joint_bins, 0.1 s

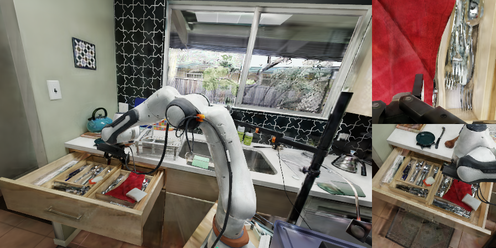R joints 21 25 -13 -104 14 136 61, 664 131 -6, 10 10 -99, 86 49 14, 88. Camera -86 472 529, 57 -77 -29, -78 -61 10

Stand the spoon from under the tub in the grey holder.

127 134 129 133 129 129 127 255
